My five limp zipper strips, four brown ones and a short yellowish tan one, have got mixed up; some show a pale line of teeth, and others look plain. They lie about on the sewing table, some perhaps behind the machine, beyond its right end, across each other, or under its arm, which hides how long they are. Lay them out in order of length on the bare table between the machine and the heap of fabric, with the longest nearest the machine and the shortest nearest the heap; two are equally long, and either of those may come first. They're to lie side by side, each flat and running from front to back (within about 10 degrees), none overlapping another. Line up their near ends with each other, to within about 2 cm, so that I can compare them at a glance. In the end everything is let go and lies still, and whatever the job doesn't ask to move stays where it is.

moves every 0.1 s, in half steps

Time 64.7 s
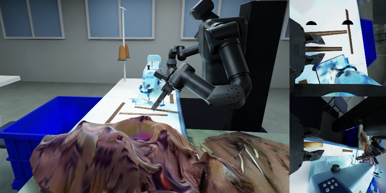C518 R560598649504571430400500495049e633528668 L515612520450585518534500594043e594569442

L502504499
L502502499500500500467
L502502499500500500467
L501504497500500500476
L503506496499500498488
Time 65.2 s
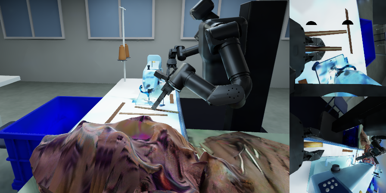C518 R560598649504571430400500495049e633528668 L514612521449584519534499594024e594569442

L503506496499498498488
L503506496499500498488
L503496496
L501488497
L497490499
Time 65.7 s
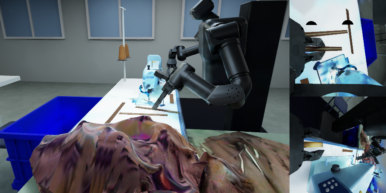C518 R560598649504571430400500495049e633528668 L515611520451585519534499594024e594569442

L494492501
L496494502
L498494501
L498496501
L498496501
L498496501
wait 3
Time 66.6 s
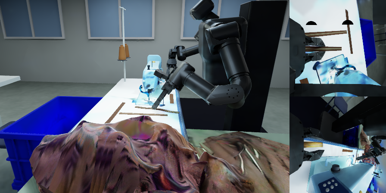C518 R560598649504571430400500495049e633528668 L515611520450585519534499594024e593569443

L489498497500496500490
L481498494500492500490
L459500488501482502490
L445500482501476502490
L440500480501476502490
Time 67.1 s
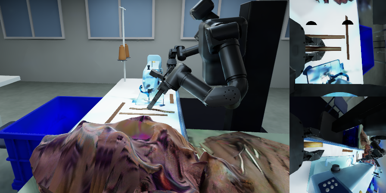C518 R560598649504571430400500495049e633528668 L506610517447584512521500598024e591571446

L438500481501476502490
L454500486499482503490
L471500493500490500490
L490500498502496499514
L495498498500498500514
